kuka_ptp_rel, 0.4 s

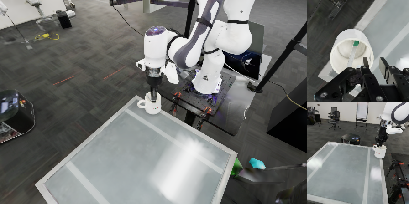R joints -15 -8 -9 -160 2 155 26, 362 -151 133, 5 2 -100, 78 62 5, 27. Camera 756 150 686, -51 -40 -76, -61 79 0

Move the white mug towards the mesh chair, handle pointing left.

PTP_REL {A1 0.47, A2 3.73, A3 0.04, A4 0.13, A5 2.32, A6 3.53, A7 -1.69}
GRIP(26.4)
